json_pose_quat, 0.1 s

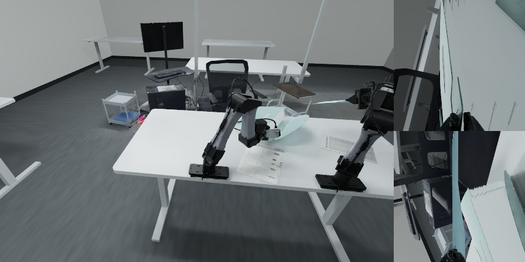R 350 -414 290, 84 28 -47, -45 -11 -88, 1. L 329 -16 98, 87 -48 -12, -26 -22 -94, 5. Camera -690 295 715, 83 9 -55, 11 -99 0
{"right": {"position": [0.350, -0.414, 0.290], "rotation": [0.425, -0.685, 0.513, -0.294], "gripper": 0.001}, "left": {"position": [0.329, -0.016, 0.098], "rotation": [0.239, -0.479, 0.576, -0.618], "gripper": 0.005}}

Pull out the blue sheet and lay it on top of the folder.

{"right": {"position": [0.353, -0.412, 0.298], "rotation": [0.431, -0.684, 0.501, -0.307], "gripper": 0.000}, "left": {"position": [0.328, -0.026, 0.092], "rotation": [0.281, -0.440, 0.628, -0.577], "gripper": 0.030}}
